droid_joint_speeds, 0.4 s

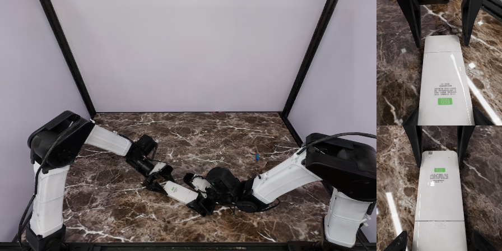R joints 68 106 39 25 0 0, 184 -13 24, 32 69 -65, 90 -43 -2, 67. L joints -33 119 63 -22 55 78, 232 83 19, -36 -75 -55, -90 44 0, 54. Camera -173 2 678, 76 1 -65, 0 -100 0

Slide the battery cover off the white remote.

[0.00, -0.12, -0.16, 0.03, 0.01, 0.00, 0.55, 0.00, 0.00, 0.00, 0.00, 0.00, 0.00, 0.56]
